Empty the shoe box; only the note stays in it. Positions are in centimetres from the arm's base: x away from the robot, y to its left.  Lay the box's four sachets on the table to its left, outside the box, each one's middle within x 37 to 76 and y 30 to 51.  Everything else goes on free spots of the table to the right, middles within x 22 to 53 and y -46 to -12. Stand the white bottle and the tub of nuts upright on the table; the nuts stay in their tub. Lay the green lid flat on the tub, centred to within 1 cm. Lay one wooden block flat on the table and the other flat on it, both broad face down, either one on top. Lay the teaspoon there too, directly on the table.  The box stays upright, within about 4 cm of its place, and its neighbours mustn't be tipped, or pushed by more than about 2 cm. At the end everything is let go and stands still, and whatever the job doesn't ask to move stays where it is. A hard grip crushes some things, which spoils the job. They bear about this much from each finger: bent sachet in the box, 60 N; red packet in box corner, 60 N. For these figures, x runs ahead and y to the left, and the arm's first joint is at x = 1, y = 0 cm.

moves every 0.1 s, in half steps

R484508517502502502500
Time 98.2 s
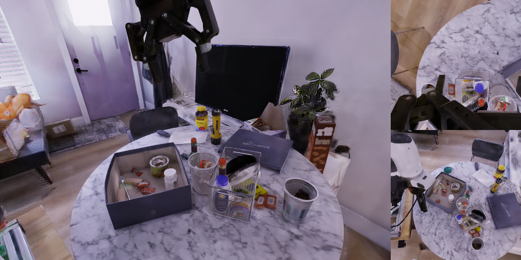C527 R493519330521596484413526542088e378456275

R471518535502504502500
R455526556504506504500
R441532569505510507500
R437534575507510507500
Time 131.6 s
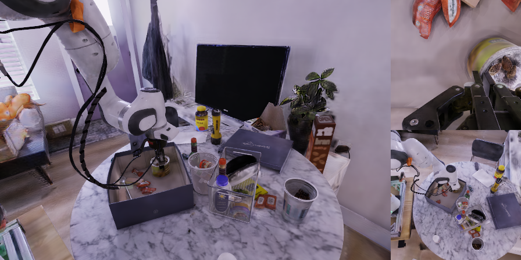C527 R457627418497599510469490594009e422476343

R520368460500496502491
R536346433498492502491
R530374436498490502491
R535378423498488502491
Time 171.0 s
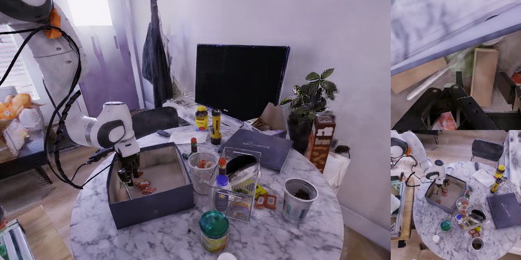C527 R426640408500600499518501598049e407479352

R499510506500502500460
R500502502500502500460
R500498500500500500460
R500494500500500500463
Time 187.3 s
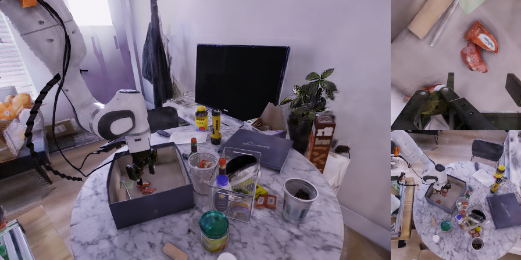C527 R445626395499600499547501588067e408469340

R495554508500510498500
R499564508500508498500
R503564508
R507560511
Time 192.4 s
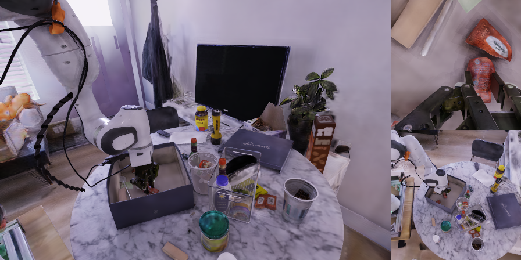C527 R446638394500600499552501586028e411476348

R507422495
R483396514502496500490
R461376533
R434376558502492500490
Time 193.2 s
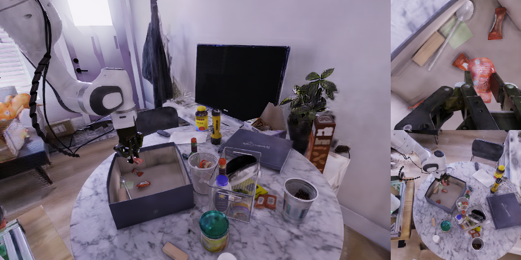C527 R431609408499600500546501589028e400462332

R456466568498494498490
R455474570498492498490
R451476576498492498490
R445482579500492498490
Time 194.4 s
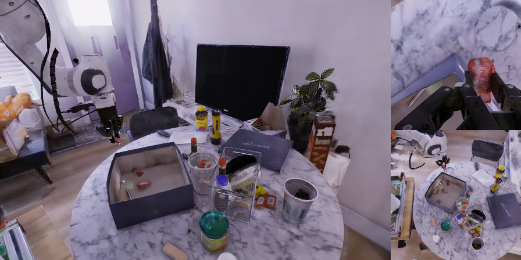C527 R404603435499600500535501594028e392468341

R455588576498492500490
R468604561498492500490
R477614552500492500490
R486620545502494502490
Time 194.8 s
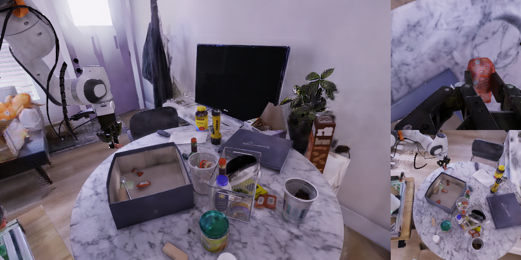C527 R400614440501600497531503595028e390475350

R493618537504494502490
R495592534504494504490
R497582532506494505490
R497574530506494505490
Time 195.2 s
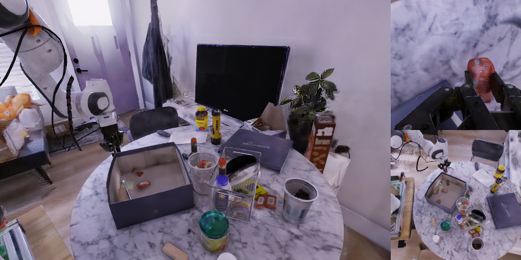C527 R399626441502600496530503595028e389482356

R495568528506494505490
R496564526505494507490
R496558526505494507490
R496552526505494507490
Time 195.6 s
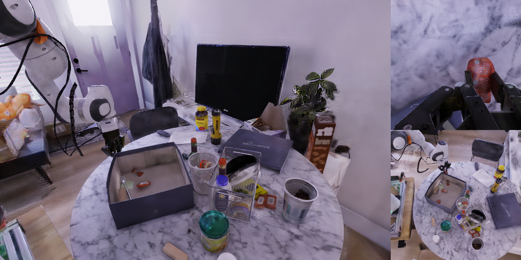C527 R399632441502600496529503596028e389486359

R496548526505496507490
R496546524505496507490
R496544524505496507490
R496538522505496507490
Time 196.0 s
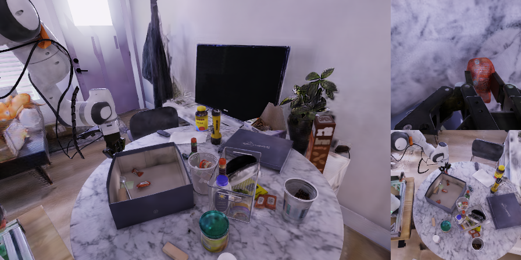C527 R399635441502600496530503596028e389488361

R496536522506496505490
R496534522506496505490
R494532522506496505490
R494532522505496507490
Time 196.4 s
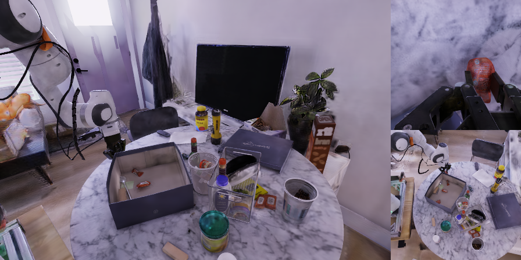C527 R399637442502600497529503596028e389489362

R494530522503496506490
R494528520503496506490
R496526520503496506490
R496524518503496506490
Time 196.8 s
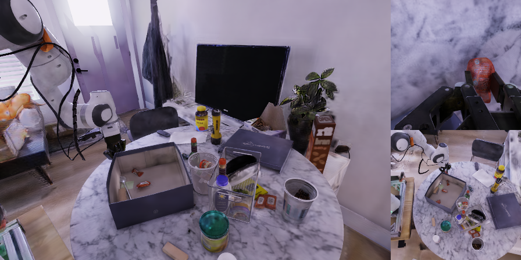C527 R399637442502600497529503596028e389490362

R496524518503496506490
R497522516504496504490
R499516512
R499510508
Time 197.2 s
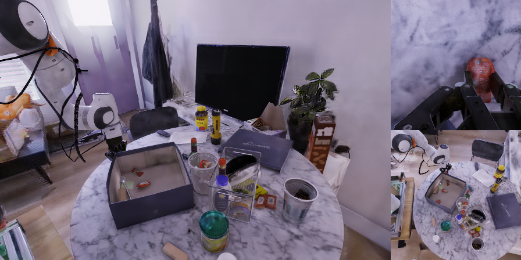C527 R399640444499600498528502596028e390492364

R498502504
R498496502
R498494500
R500494498
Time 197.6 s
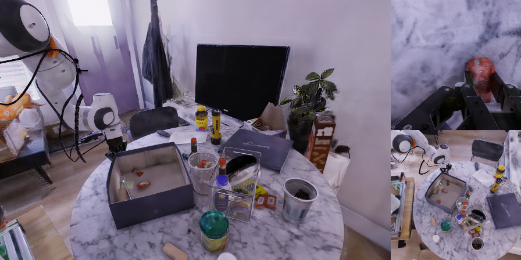C527 R399641445499600498527502596028e390493364

R500496496
R500496496
R500496496
R500496496
R500496496
R500496496
R500496496
R500496496
R500496496
R501496494
R501498494
R501498494
R500498496
hold
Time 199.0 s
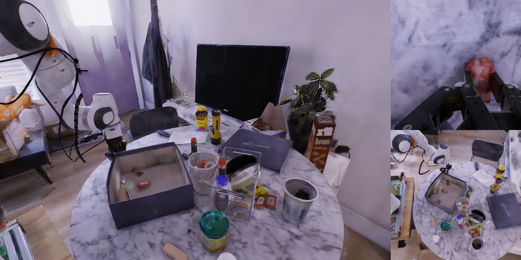C527 R399640444499600498528502596028e390492364

hold
hold
hold
R500498500500500500520
R500494500500500500520
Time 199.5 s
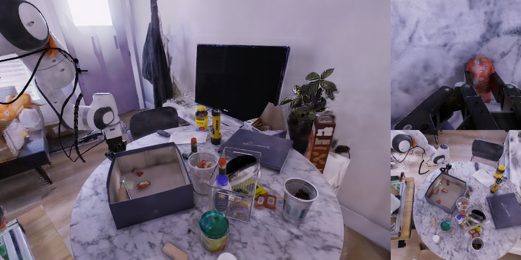C527 R399640444499600498528502596031e390492364

R500494500500500500520
R500492500500500500513
R500472498
R500452498
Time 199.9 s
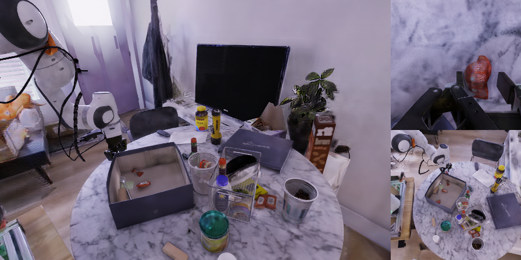C527 R399638445499600499528501596048e390490363

R500408498500492500500
R501372494498486500500
R507344485498474498500
R514332475498466498500
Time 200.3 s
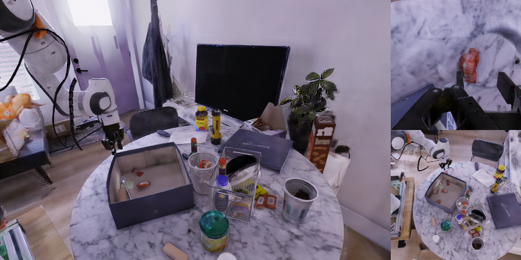C527 R398622446499600500521500598048e391481356

R539346445498458498500
R561366421498454498500
R575410408496456498500
R579444405496460498500
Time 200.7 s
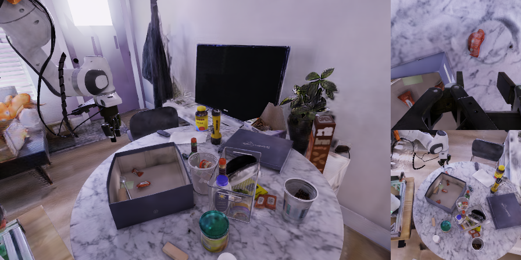C527 R406602438499600500501500600048e394469343

R577476409498464498500
R572494414498466498500
R569506422500466498500
R569512428502466498500
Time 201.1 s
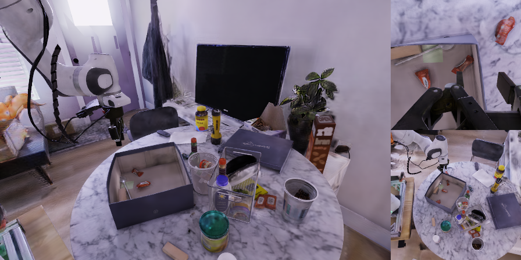C527 R416601425498600498486502599048e398464335

R570520434504466498500
R570524436504466496500
R568530438504468496500
R566536442504468496500
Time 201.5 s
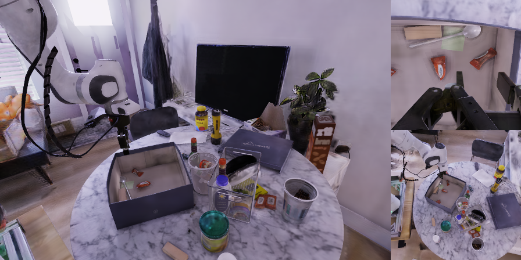C527 R425606414499600498471502596048e401462332

R563542446502470496500
R561548449502472498500
R547536470502478498500
R540542480504482498500
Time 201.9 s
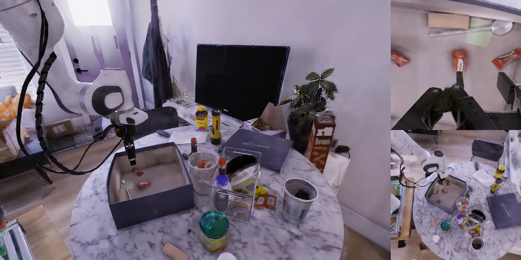C527 R432611405499600498460502592048e403462331

R533546489504484498500
R529552493504486498500
R524544500502490498500
R518544506502492498500
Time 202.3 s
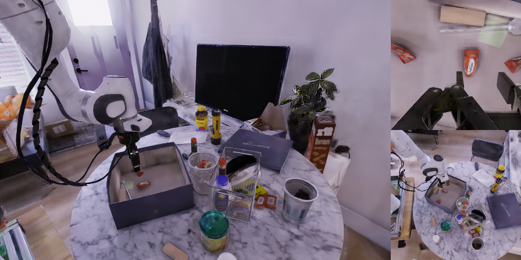C527 R435616401500600498455502589048e405464333

R513540513504494500500
R513538515504494500500
R513536515
R513534515
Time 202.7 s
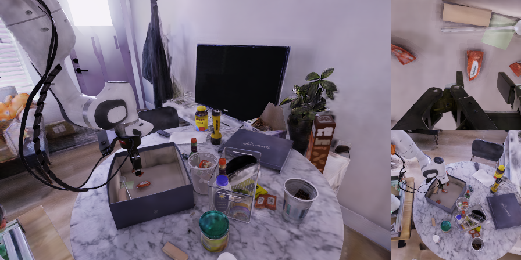C527 R436620401500600498454502589048e406465336

R510532517
R510532517
R510530517
R510524519
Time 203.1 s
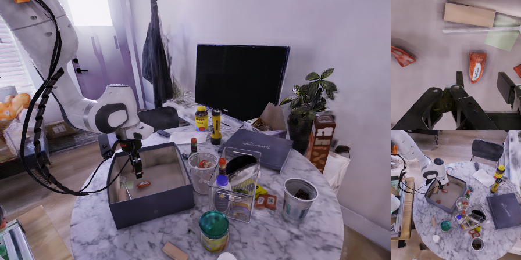C527 R436623400500600498454502589048e407466338

R510520521502498500505
R508514521
R508512523
R508512523
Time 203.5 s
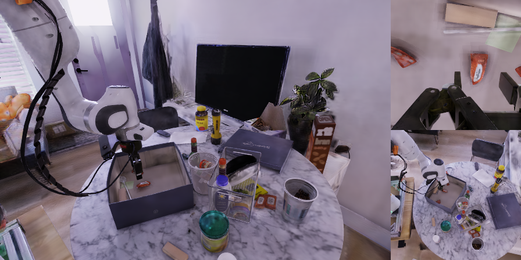C527 R436623400500600498454502589053e407467338

R508512523
R508512521
R509510515
R505508509
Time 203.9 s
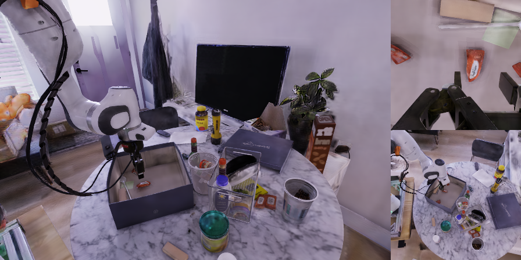C527 R437625402500600499453501588053e408468340

R502504504
hold
R498496500
R498494498
R498494498
R498496498
R498496498
R498496498
R498496498
R498496498
R498496498
R498496498
R498496496
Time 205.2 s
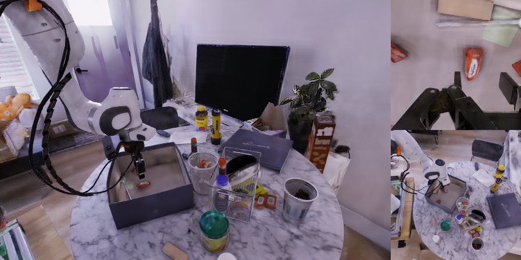C527 R438625403500600499453501588053e408469341

R498496496
R498498496
R498498496
R498500496
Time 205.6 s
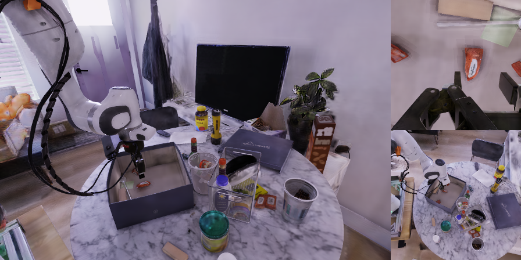C527 R437625403500600499453501588053e408469340

hold
hold
hold
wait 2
R502526500500504500500
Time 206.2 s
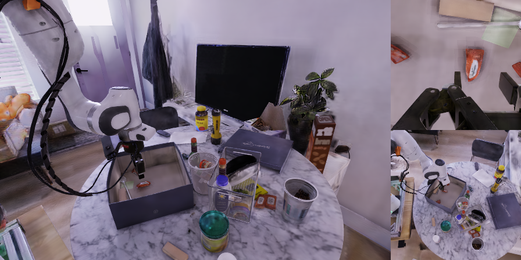C527 R437625402500600499453501588053e408469340

R504546500500510500500
R504556502500510498500
R504566504500508498500
R503566508
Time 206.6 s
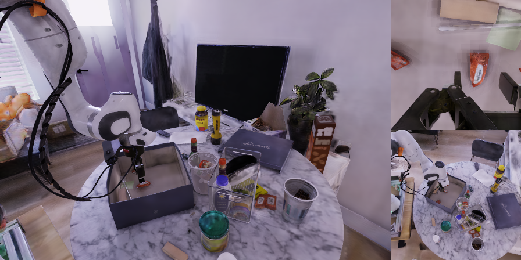C527 R437630401500600499455501589053e409471343

R503562512
R503554516
R504548518
R504542518
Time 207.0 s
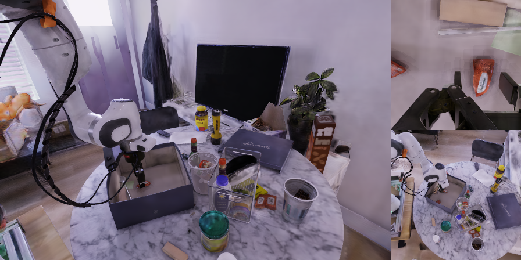C527 R437635400500600498456502590053e410474347

R505540516
R505538514
R505536514
R505532514
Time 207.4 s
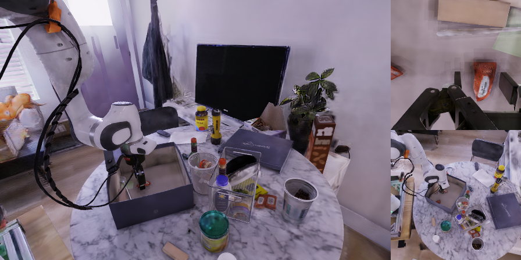C527 R437638401500600498456502590053e410476349

R505528514
R505524514
R505522514
R505520514
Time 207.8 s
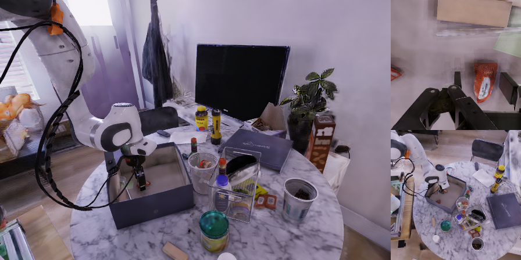C527 R437639401500600498456502590053e411477350

R505520514
R503518512
R503514508
R502510504500502500460
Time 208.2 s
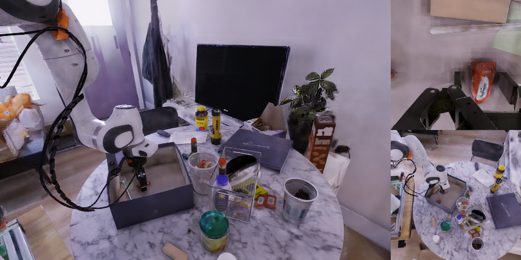C527 R438641402500600499457501590051e412479351

R500504502500500500460
R498498500500500500460
R501498494500500500460
R503498490498500500469
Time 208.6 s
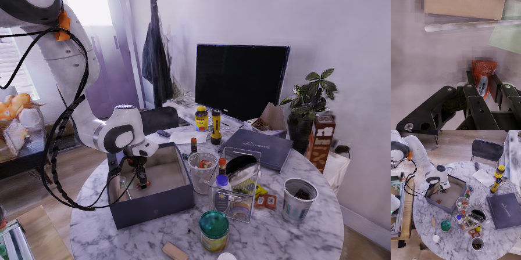C527 R438641404500600500457500590023e412479351

R499496488498500500476
R499496488498500500477
R499496488498500500478
R499496488498500500478
R499496488
R499496488
R499496488
R499496488
R499496488
R499472488
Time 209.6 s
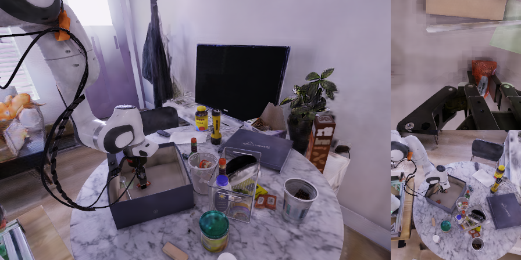C527 R438641403500600499458501591022e412479351

R499446492
R498400500
R495358510
R487332531
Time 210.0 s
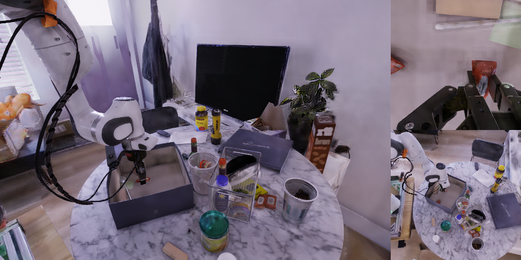C527 R439631402500600498458501591022e409473345

R480322546
R471338574
R465360597502500500490
R468400608
